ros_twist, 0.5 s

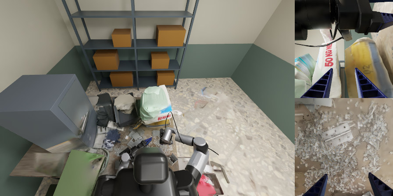R 383 -225 70, 15 -8 -99, -8 -99 6, 66. L 389 -69 204, 53 -85 0, 0 0 -100, 38. Camera -60 0 1253, 69 -4 -72, -5 -100 1

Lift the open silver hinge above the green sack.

right_twist: {linear: {x: 0.089, y: 0.013, z: -0.059}, angular: {x: 0.14, y: -0.18, z: 0.65}}
right_gripper: {position: 0.066}
left_twist: {linear: {x: 0.000, y: 0.000, z: 0.000}, angular: {x: 0.00, y: 0.00, z: 0.00}}
left_gripper: {position: 0.039}
